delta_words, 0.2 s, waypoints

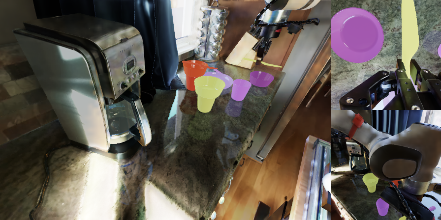R 458 282 758, -1 100 -1, -65 -1 -76, 16. Camera 428, 1 61 79, 100 -1 0

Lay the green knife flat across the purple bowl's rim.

R right 32 down 21 away 33 cw 9 close 16
